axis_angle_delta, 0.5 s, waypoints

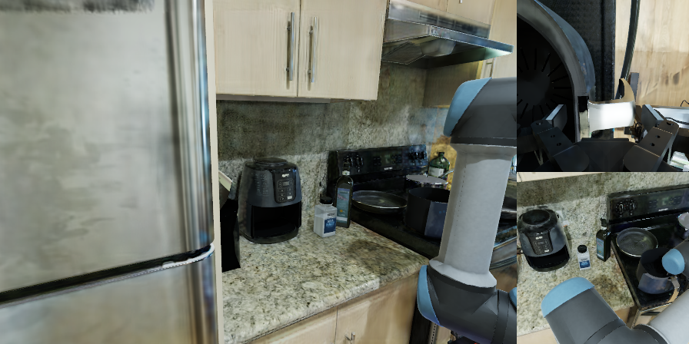R 349 -413 197, 0 0 -100, -100 -5 0, 85. Camera -156 649 516, 90 -37 -22, -38 -93 0

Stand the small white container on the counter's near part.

position: 3.3 4.8 5.9; rotation: -0.29 -0.28 0.91 11.3; gripper: 8.5
